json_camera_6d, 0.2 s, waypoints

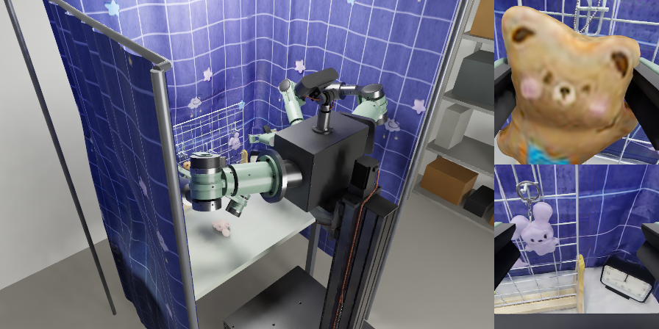R 50 -148 1793, -47 -19 86, 87 -29 41, 75. L -260 9 1694, -75 -34 57, 66 -51 55, 62. Camera 1265, 0 -83 -56
{"right": {"position": [0.050, -0.148, 1.793], "rotation": [-0.170, -0.938, -0.301, 0.867, -0.288, 0.407], "gripper": 0.075}, "left": {"position": [-0.260, 0.009, 1.694], "rotation": [-0.104, -0.787, -0.608, 0.656, -0.514, 0.553], "gripper": 0.062}}

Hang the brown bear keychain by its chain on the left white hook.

{"right": {"position": [0.050, -0.147, 1.793], "rotation": [-0.173, -0.937, -0.303, 0.866, -0.291, 0.407], "gripper": 0.075}, "left": {"position": [-0.272, 0.009, 1.710], "rotation": [-0.105, -0.786, -0.610, 0.656, -0.516, 0.551], "gripper": 0.051}}
